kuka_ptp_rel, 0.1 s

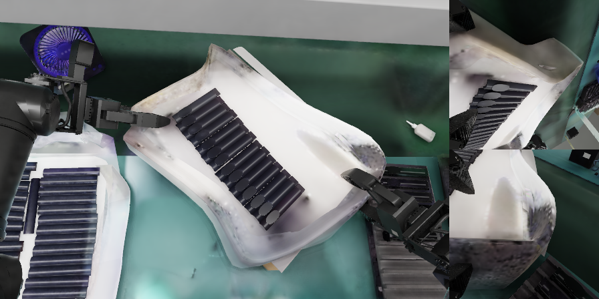R joints 37 -18 -8 -141 -103 30 -53, 312 -174 130, 58 29 -76, -53 -57 -63, 92. L joints -36 49 -34 -70 51 54 -59, 479 242 123, 17 -84 -52, -49 -53 69, 92. Camera 143 203 822, 35 -14 -93, -4 -99 13

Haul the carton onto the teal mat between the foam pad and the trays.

R: PTP_REL {A1 0.27, A2 0.62, A3 0.61, A4 -0.08, A5 1.30, A6 -0.41, A7 0.20}
L: PTP_REL {A1 -0.30, A2 -0.37, A3 -0.28, A4 0.41, A5 -0.29, A6 -0.27, A7 -0.11}
